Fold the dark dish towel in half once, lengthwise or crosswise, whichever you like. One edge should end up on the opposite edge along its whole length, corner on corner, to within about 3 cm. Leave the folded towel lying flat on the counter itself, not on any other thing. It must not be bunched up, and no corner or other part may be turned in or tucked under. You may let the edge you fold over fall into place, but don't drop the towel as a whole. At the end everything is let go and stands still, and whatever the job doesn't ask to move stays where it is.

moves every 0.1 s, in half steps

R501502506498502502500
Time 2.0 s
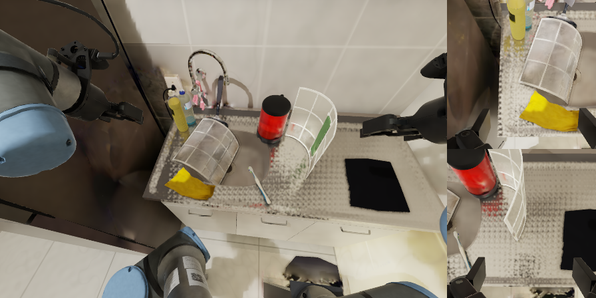C555 R586585315504588547599502487088 L429584335506588547599500487088

R507508519497510505500
R516516540493522509500
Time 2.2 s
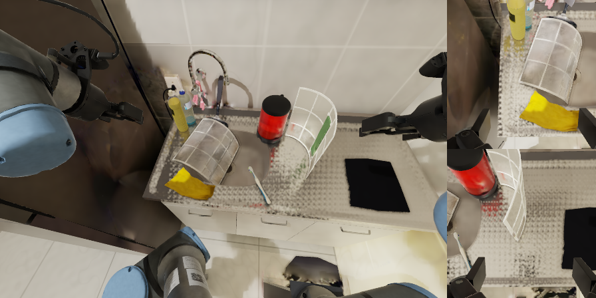C555 R587586317504589546599504484088 L429584335506588547599500487088

R528528563488534514500
R541544583485544519500
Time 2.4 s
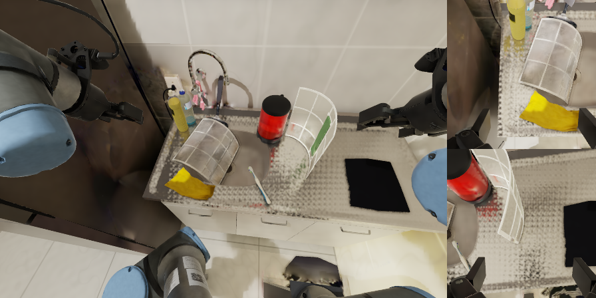C555 R589589323505591542596508472088 L429584335506588547599500487088

R555562599481554523500
R573582606482562525500
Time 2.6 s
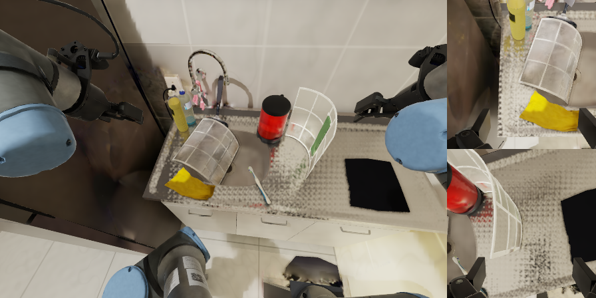C555 R595595332505593535589512455088 L429584335506588547599500487088

R594602611480570527500
R613626608478574528500
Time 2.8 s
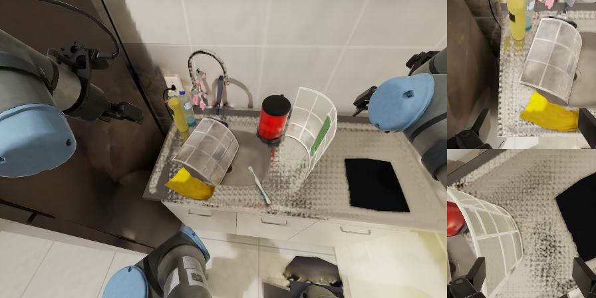C555 R604605342504596528575516436088 L429584335506588547599500487088

R631646602478576528500
R642666586478578528500
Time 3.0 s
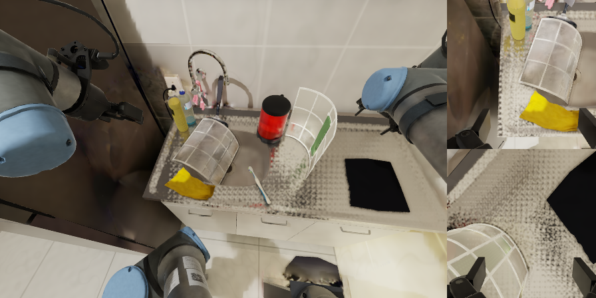C555 R616619351501598520555516418088 L429584335506588547599500487088

R650680568478578528500
R651688546478576528500
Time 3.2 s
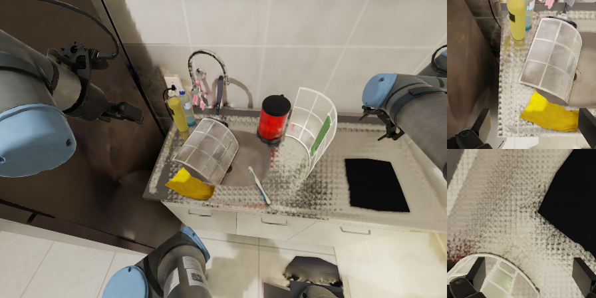C555 R629635357497599513532514406088 L429584335506588547599500487088

R646688527480572525500
R635680508483566521500
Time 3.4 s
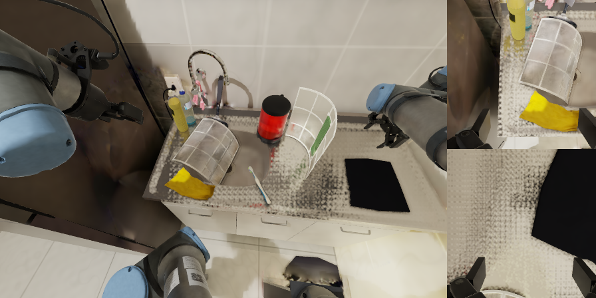C555 R643652359491599508509509401088 L429584335506588547599500487088

R616666495485558519500
R595642486486548516500
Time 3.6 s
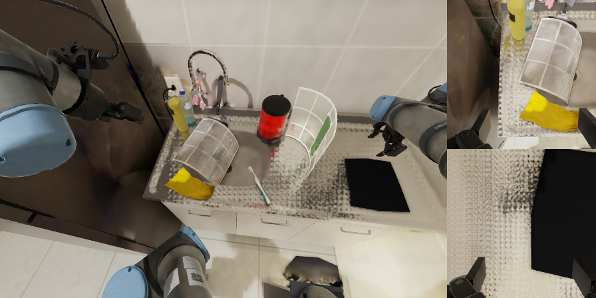C555 R653667359487599506490504401088 L429584335506588547599500487088

R571608485490536512500
R543568489495522507500
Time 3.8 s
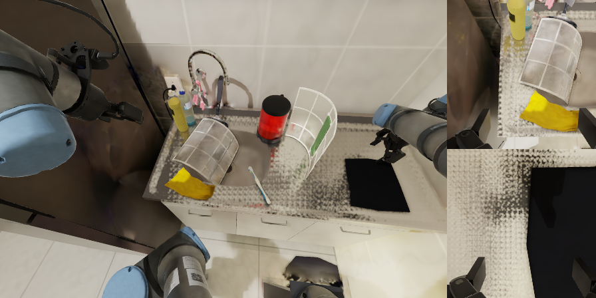C555 R659677357484599504480501402088 L429584335506588547599500487088

R519530495498510502500
R506508499
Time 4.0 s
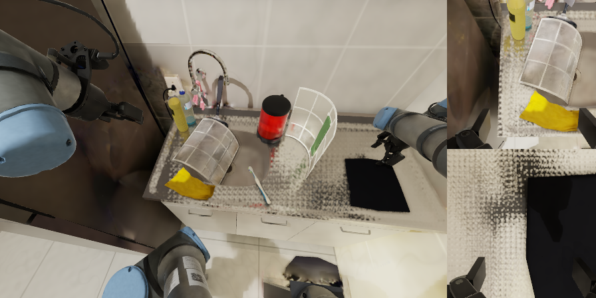C555 R660679357483599504477500403088 L429584335506588547599500487088

hold
hold
hold
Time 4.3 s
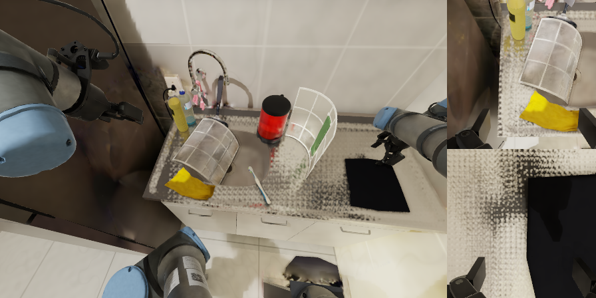C555 R660679357483599504477500403088 L429584335506588547599500487088

R502502500500500500460
R502504502500500500460
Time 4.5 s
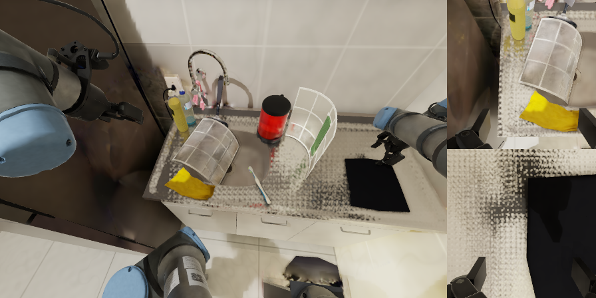C555 R661679357483599504477500403078 L429584335506588547599500487088

R504504501500502500460
R504504501500502500460
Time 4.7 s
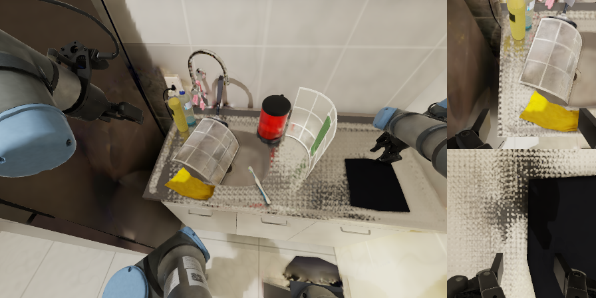C555 R661679357483599504476500403050 L429584335506588547599500487088

R504504501500502500476
R502504502500500500485
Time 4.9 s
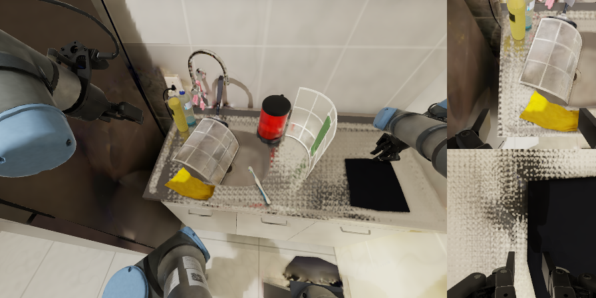C555 R661680357483599504476500403031 L429584335506588547599500487088

R503504504
R505504503
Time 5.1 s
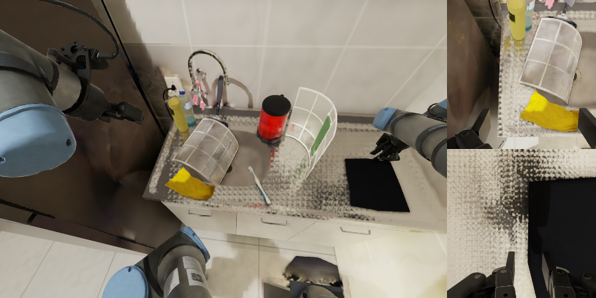C555 R661680357483598504476500403031 L429584335506588547599500487088

R505504503500502500500
R504504501
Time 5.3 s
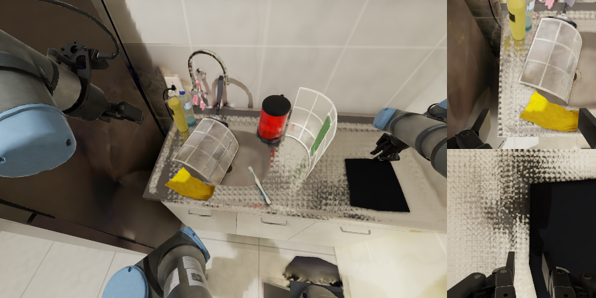C555 R662681357483598504475500403031 L429584335506588547599500487088

R504504501
R504504501
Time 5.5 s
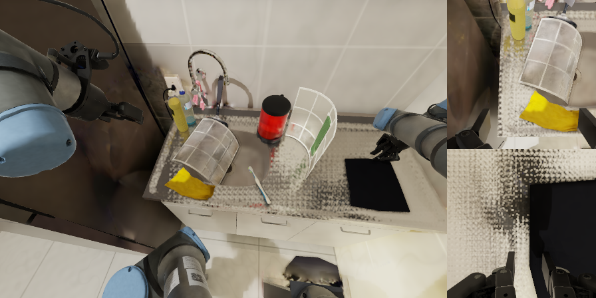C555 R662681357483598504475500403031 L429584335506588547599500487088

R504504501
R502504502
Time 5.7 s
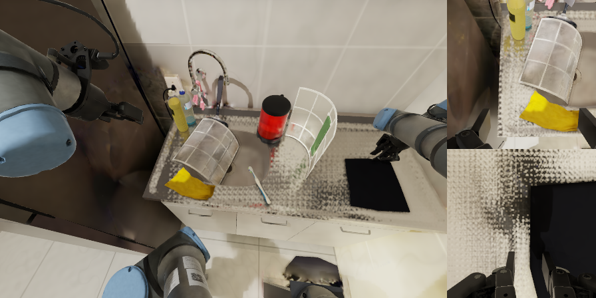C555 R662681357483598504475500403031 L429584335506588547599500487088

R500504502
R500504502
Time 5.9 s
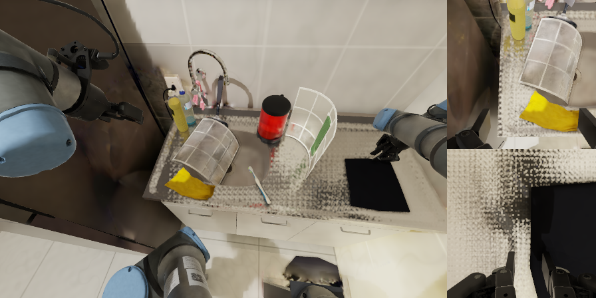C555 R662682357483598504475500403031 L429584335506588547599500487088

R500506500
R500508500
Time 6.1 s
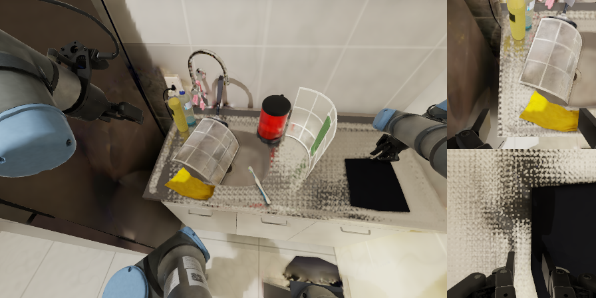C555 R662682358483599504475500403031 L429584335506588547599500487088

R500506500
R500508500
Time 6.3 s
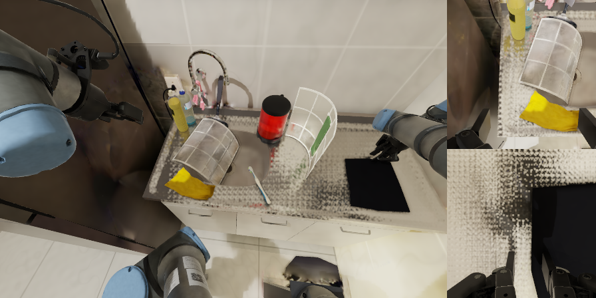C555 R663683358483599504475500403031 L429584335506588547599500487088

R498506500
R498508498
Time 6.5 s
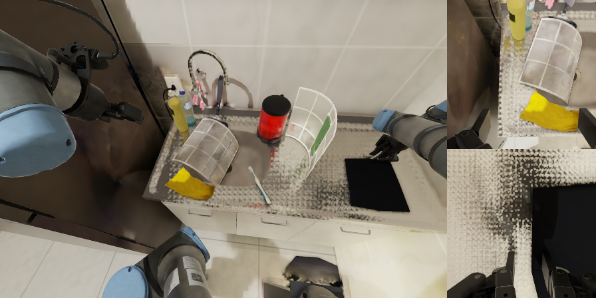C555 R663683358483599504475500403031 L429584335506588547599500487088

R498508498
R498508498
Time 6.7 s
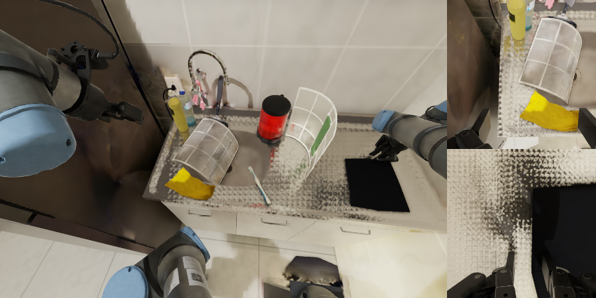C555 R663683358483599504475500403031 L429584335506588547599500487088

R498508498
R500500500
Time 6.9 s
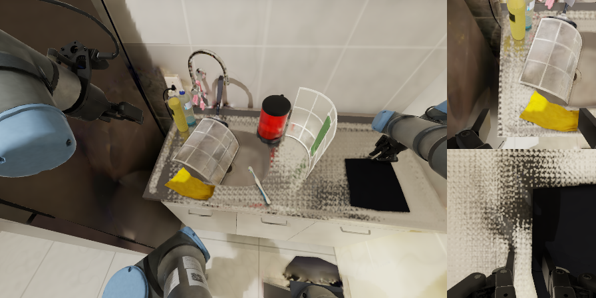C555 R663684358483599504475500403031 L429584335506588547599500487088

hold
hold
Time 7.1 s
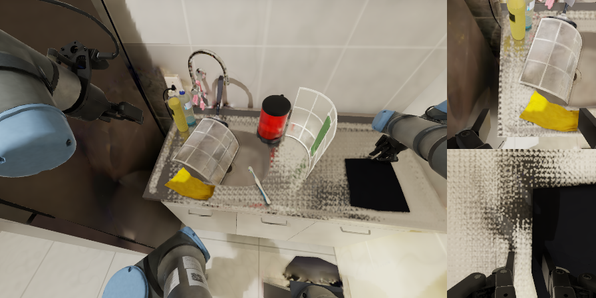C555 R663683358483599504475500403031 L429584335506588547599500487088

hold
hold
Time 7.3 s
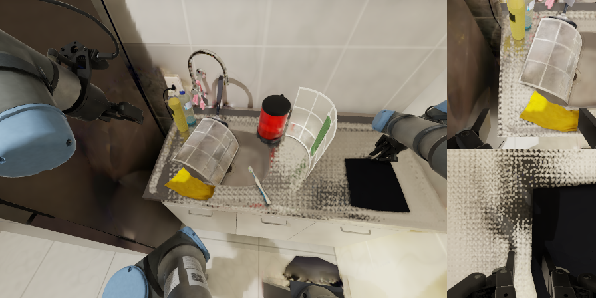C555 R663683358483599504475500403031 L429584335506588547599500487088

R500498500500500500470
R500494500500500500470
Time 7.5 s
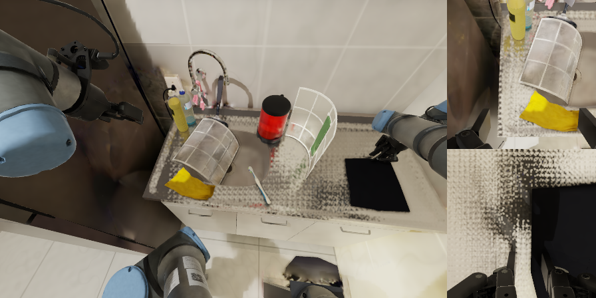C555 R663683358483599504475500403021 L429584335506588547599500487088

R500494500500500500472
R500496500500500500488
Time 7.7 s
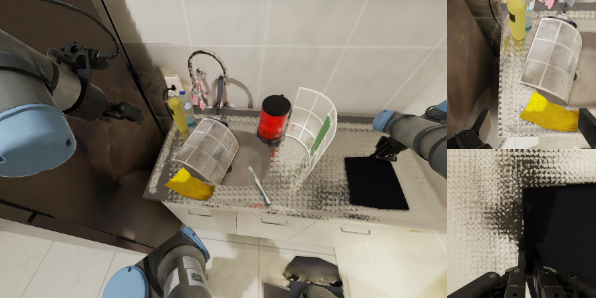C555 R663683358483598504475500403009 L429584335506588547599500487088

R500496500500500500491
R500496500502500500492
R500496500502500500491
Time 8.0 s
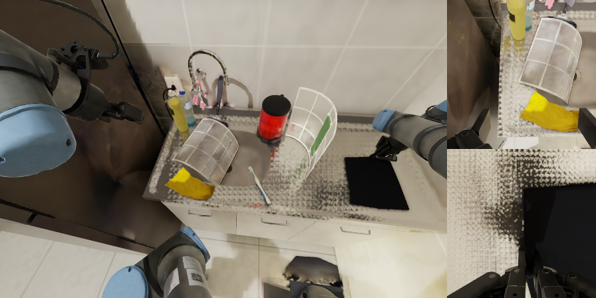C555 R663683358483598504475500403009 L429584335506588547599500487088

hold
R500486498506500497492
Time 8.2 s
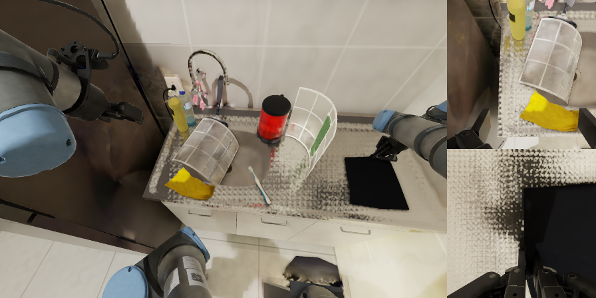C555 R663683358483599505475500403009 L429584335506588547599500487088

R497474494510502497491
R496460488515502494491
